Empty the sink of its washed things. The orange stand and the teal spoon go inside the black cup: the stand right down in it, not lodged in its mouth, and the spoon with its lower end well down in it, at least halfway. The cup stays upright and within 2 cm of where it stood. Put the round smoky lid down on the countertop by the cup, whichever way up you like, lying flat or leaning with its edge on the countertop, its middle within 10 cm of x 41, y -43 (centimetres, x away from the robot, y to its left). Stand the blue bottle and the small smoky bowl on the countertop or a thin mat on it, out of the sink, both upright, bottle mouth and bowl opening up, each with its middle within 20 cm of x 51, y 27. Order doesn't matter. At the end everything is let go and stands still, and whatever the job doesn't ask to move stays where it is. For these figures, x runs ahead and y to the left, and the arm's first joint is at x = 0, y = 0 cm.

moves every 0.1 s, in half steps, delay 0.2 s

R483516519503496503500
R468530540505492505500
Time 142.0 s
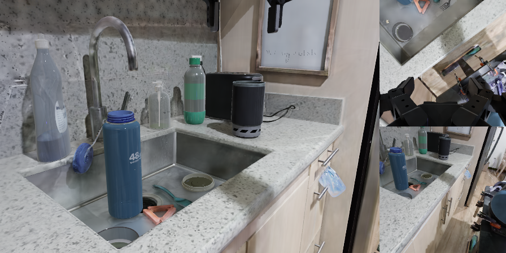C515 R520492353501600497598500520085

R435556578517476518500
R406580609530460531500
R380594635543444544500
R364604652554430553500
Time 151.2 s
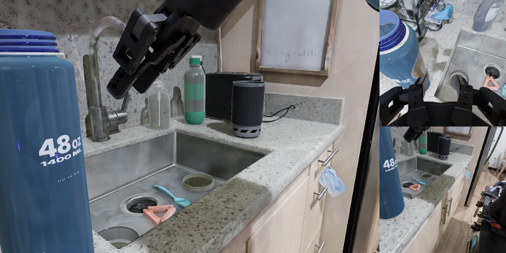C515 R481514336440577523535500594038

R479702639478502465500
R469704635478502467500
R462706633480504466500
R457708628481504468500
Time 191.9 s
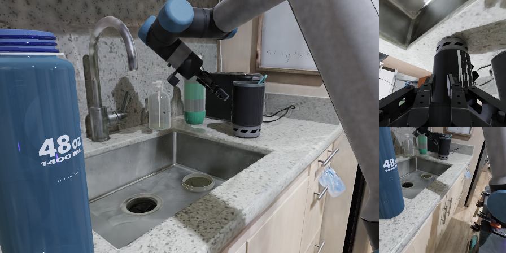C515 R524535451567574508486502599020

R434710429490488598500
R442712440486490591500
R444714449482492584500
R459698464483496565500
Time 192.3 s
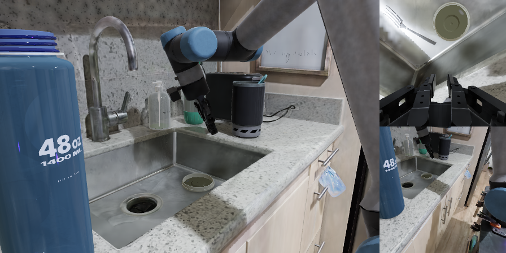C515 R516560443530595508481498598020

R470686473484496548500
R483654482490498530500
R492628488492500517500
R497590490494500508500
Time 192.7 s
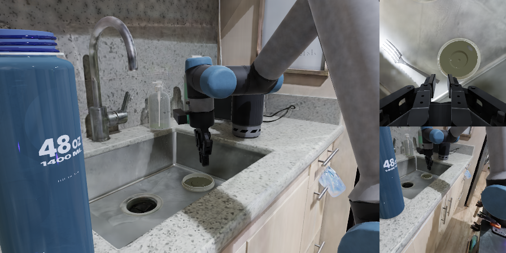C515 R511583439504600502479499598020

R502560493
R502538493
R503524495
R505516495
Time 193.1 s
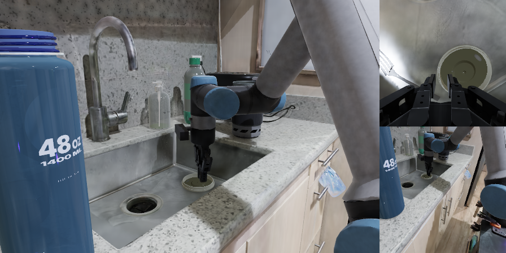C515 R510592439500600501479499598020

R505514495
R505510495
R503508495
R501504498
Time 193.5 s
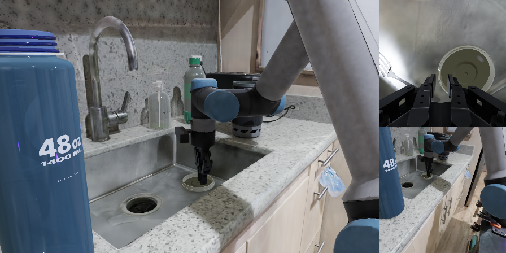C515 R510593439500600500479500598020

hold
hold
hold
hold
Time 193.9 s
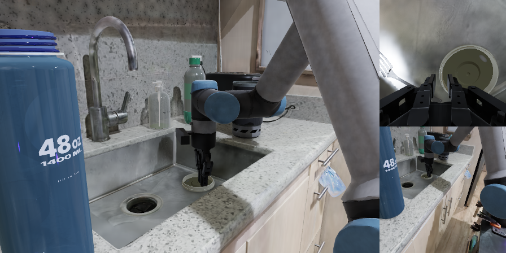C515 R510594438500600499479501598020

R495512497
R492528494
R492532494
R495532495
R495524497
R498514499
R498508499
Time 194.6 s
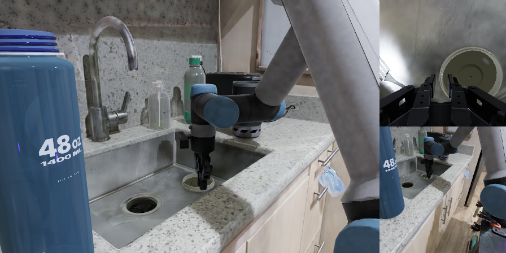C515 R510598438500600499479501598020

R498504499
hold
hold
hold
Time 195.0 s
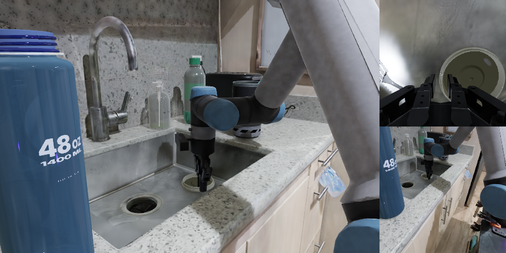C515 R509599437500600499479501598020

hold
R499502498
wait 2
R500502500500500500480
R500502500500500500480
R500502500500500500480
hold
R502502499500500500492
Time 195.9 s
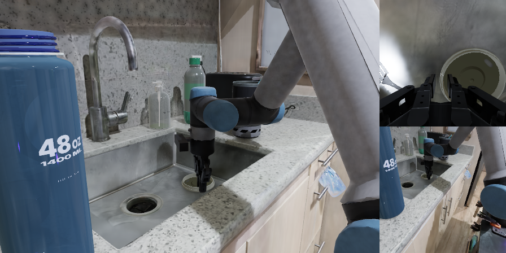C515 R509599438500600500479500598008

R502502499500500500492
R502502499500500500492
R501478498
R501454496
R513412471500496500492
R521376448500492500492
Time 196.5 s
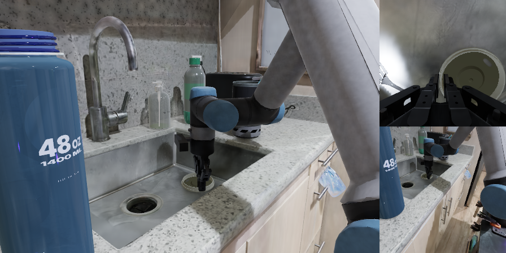C515 R509598437500600500479500598008

R542348420500488500492
R561334400500484500492
R587328395500486500492
R610328395500488500492
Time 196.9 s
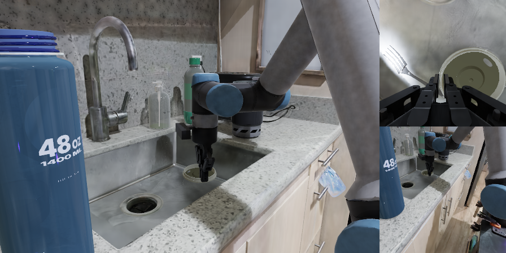C515 R512584431500600499476501597008

R638340407502492499492
R659350422
R684374446502502499492
R700394467500506500492
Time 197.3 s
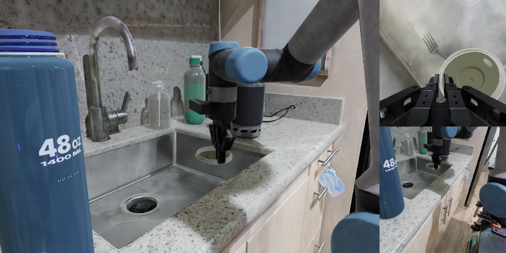C515 R526564419500600499471501596008

R714424494500510500492
R721446517500514500492
R714472552500514500492
R707490579500514500492
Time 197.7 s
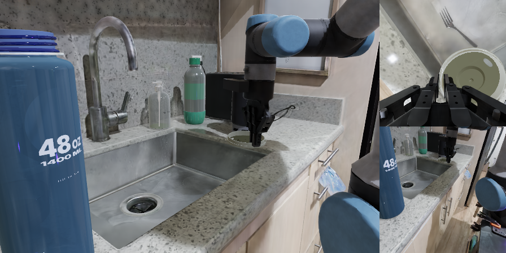C515 R550553416500600499474501596008

R672506601502510499493
R640516614502506499493
R596528598
R563536576
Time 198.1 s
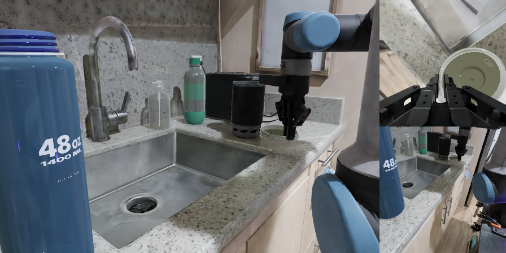C515 R573552425500600499479501598008

R537536550
R521534530
R513522517
R509512510
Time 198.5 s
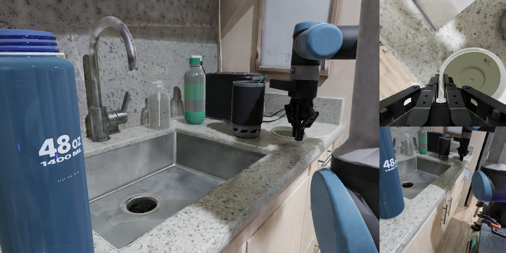C515 R579557434500600500479501598008

R506506507500500500514
R505502503500500500512
R505500503500500500512
R503498503500500500512
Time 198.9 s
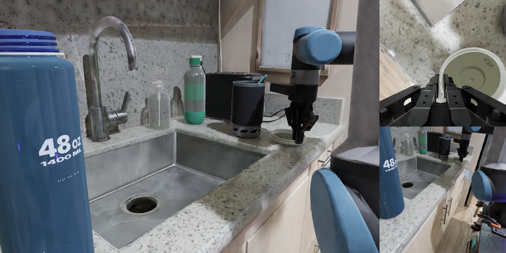C515 R580559435500600500479500598008

R502498501
hold
hold
hold
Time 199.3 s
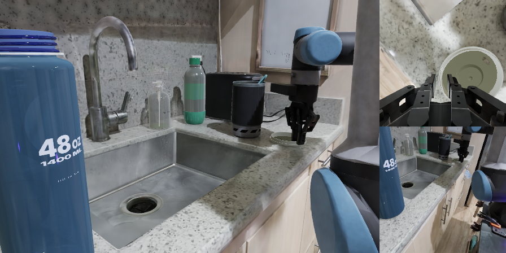C515 R580559435500600500479500598020

hold
R499476498
R499456498
R504422486
R508396477
R512378468
R514366461
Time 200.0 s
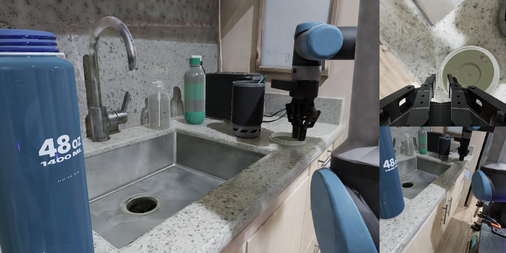C515 R581553434500600499479501598020

R514380463
R512398468
R508428477
R504454486
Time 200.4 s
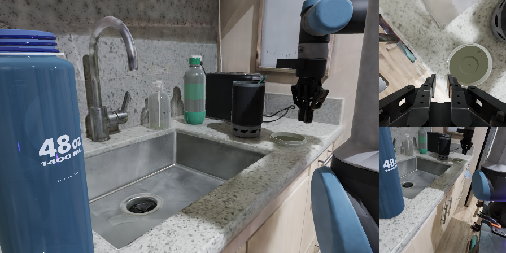C515 R582539430500600499479501598020

R502474491
R501486496
R501492498
R499496498
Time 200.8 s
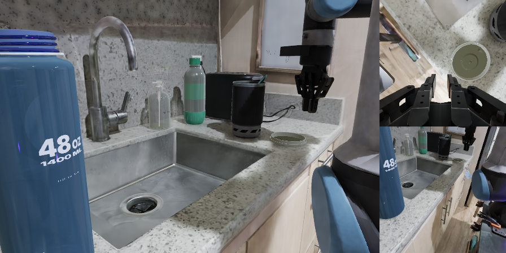C515 R583533428500600499479501598020

hold
hold
hold
hold
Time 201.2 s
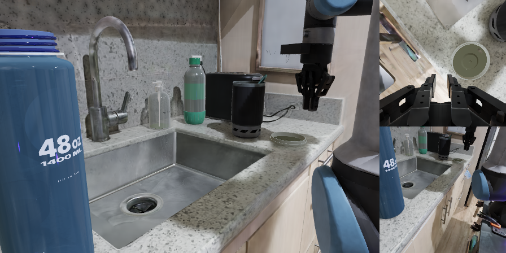C515 R583533428500600500479500598020

hold
hold
hold
hold
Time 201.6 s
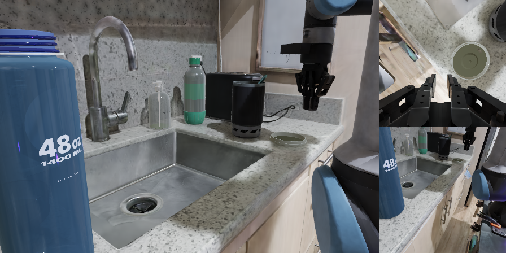C515 R583533428500600500479500598020

hold
hold
hold
hold
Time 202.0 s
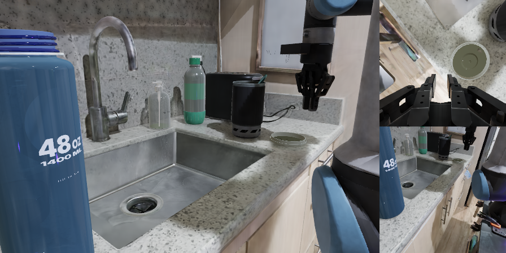C515 R583533428500600500479500598020

hold
hold
hold
hold
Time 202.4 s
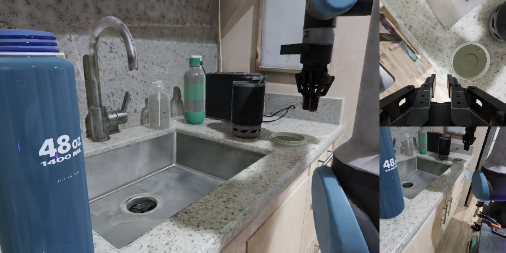C515 R583533428500600500479500598020

done
